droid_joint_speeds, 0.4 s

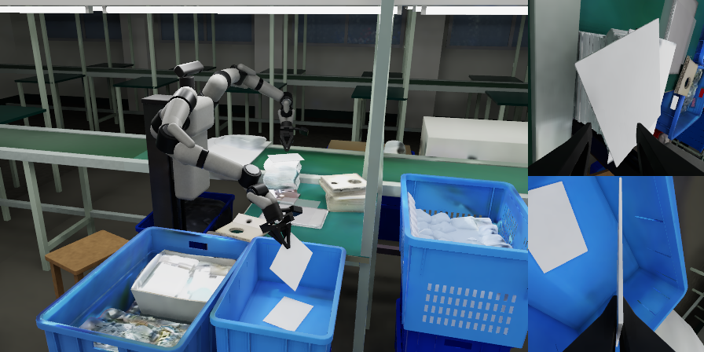R joints -46 63 -53 -91 -1 38 -28, 538 -430 114, 51 -26 -82, 74 -35 57, 2. L joints -55 92 -69 -78 82 57 -63, 274 442 161, 23 -67 -71, 19 -68 71, 36. Camera 898 -1663 812, -31 89 -34, 94 33 0

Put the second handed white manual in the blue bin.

[0.10, -0.12, 0.05, 0.16, -0.07, -0.07, 0.04, 1.00, 0.09, 0.00, -0.01, 0.08, 0.05, -0.09, -0.15, 0.59]
